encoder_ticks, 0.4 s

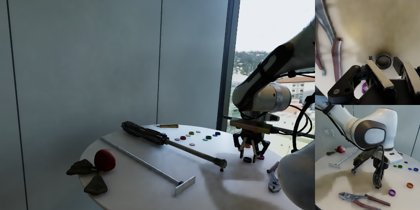R joints -33 -21 -15 -153 -8 134 45, 274 -288 17, 1 0 -100, 100 6 1, 48. Camera 18 470 347, 74 -66 -16, -66 -75 4
1677,1810,1882,304,1959,3574,2559,48

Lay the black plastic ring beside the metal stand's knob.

1678,1812,1882,305,1959,3575,2561,0
